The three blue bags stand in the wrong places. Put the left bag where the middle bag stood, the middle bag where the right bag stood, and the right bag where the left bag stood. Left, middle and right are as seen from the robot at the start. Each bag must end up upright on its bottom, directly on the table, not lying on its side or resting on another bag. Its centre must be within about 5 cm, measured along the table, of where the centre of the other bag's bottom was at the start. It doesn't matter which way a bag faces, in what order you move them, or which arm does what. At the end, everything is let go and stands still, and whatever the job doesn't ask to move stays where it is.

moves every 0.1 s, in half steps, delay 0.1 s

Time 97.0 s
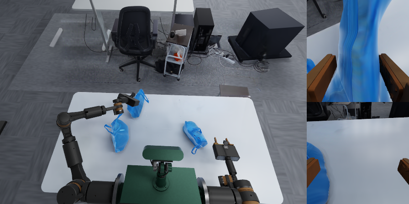C560 R627774332505537593600504493072e628789200 L470775412528581551588500452038e388695333

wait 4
L500488500
L500474500
L505454497
L514440492500502500490
L542446477502510499490
L568456462502516499490
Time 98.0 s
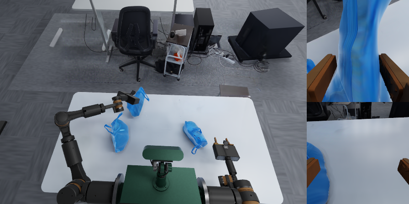C560 R627774332505537593600504493072e628789200 L472765410529581551587500451037e389690332

L592472447500520500490e546464504
L608486435500524500490e558468506
L608500435501526502490
L605514437500524500490
L583530452500518500490
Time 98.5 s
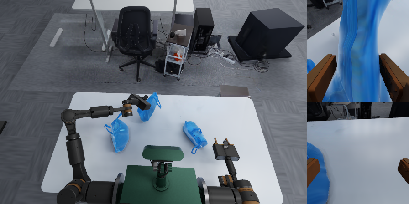C560 R627774332505537593600504493072e628789200 L498760396539581544575500434037e401684333

L558542465500514500490
L533544477500508500490
L512544489e519510505
L504536495e514506504
L500526500
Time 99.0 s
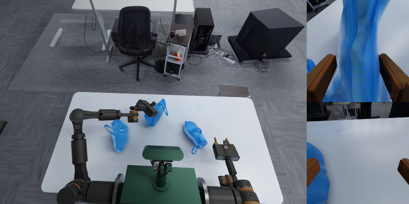C560 R627774332505537593600504493072e628789200 L509770389543581541569500428037e409687335

L500518500
L500514500
L500506500
hold
hold
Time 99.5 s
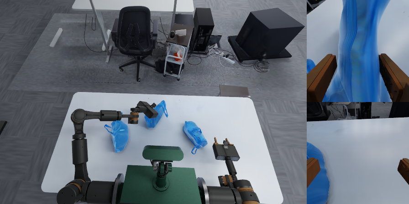C560 R627774332505537593600504493072e628789200 L510774388543581540569500427037e410689336

hold
L499500498500500500526
L500500500500500500526
L500500500500500500522
L500500500500500500510
hold
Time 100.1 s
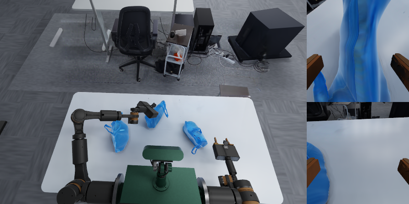C560 R627774332505537593600504493072e628789200 L510774388543581541569500427063e410689336

hold
hold
L498486497500500500509
L495470496500500500509
L490434494
L487404489
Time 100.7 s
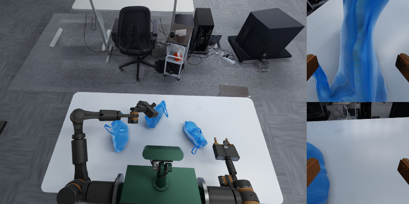C560 R627774332505537593600504493072e628789200 L509769387543581540569500427072e409686335

L487392489
L487390489
L492422493e491450475
L496454497e497466483
L496476500
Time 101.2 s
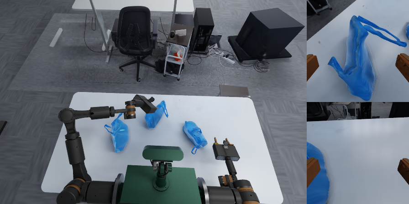C560 R627774332505537593600504493072e628789200 L506745384543581541569500427072e404672329

L500492500
hold
hold
hold
hold
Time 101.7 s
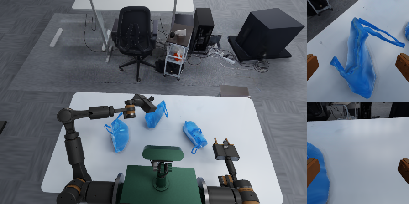C560 R627774332505537593600504493072e628789200 L506743384543581541569500427072e404671328

hold
hold
hold
hold
hold
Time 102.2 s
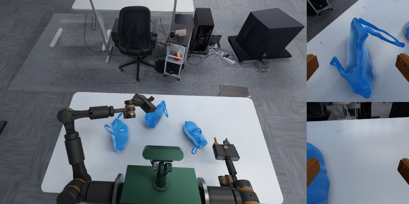C560 R627774332505537593600504493072e628789200 L506743384543581541569500427072e404671328

hold
hold
hold
hold
hold
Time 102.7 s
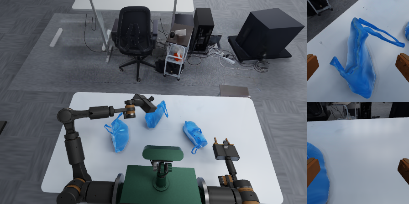C560 R627774332505537593600504493072e628789200 L506743384543581541569500427072e404671328

done
